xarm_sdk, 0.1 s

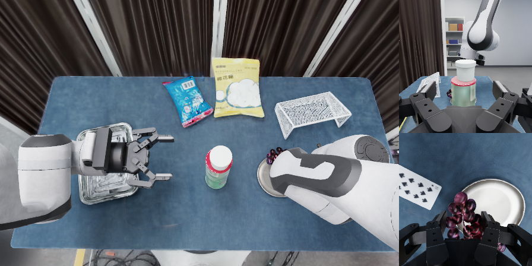R 418 -279 60, 15 7 -99, -38 92 1, 50. L 399 87 233, 3 -100 -1, -100 -3 0, 85. Camera 200 -1 863, 39 3 -92, 3 -100 -2
right.set_servo_cartesian([418.2, -279.2, 59.6, 179.6, 9.8, -157.4])
right.set_gripper_position(499)
left.set_servo_cartesian([398.9, 86.5, 232.7, 159.0, -89.6, -67.4])
left.set_gripper_position(849)

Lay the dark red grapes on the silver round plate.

right.set_servo_cartesian([406.7, -267.1, 61.8, 180.3, 10.0, -155.2])
right.set_gripper_position(98)
left.set_servo_cartesian([398.8, 86.7, 233.0, 151.3, -89.6, -59.7])
left.set_gripper_position(850)
